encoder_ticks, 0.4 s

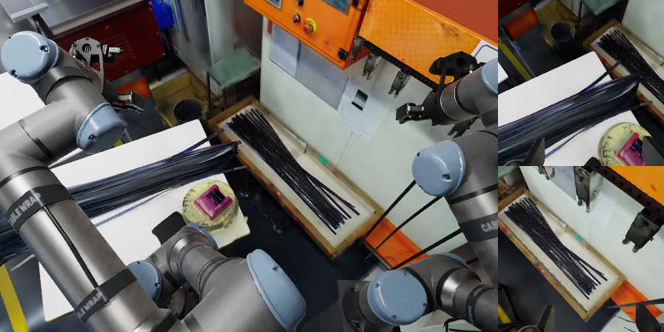R joints -69 -53 -114 -77 78 22, 379 -367 513, 48 -4 -88, -7 -100 1, 76. L joints -44 -53 -110 -86 69 42, 375 370 534, 49 0 -87, 0 -100 0, 88. Camera -141 32 1084, 54 2 -84, 4 -100 -1
1264,1444,756,1171,2934,2295,76,1546,1444,801,1070,2837,2521,88

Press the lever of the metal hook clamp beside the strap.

1406,1466,701,1164,2674,2609,7,1546,1444,801,1070,2837,2521,88
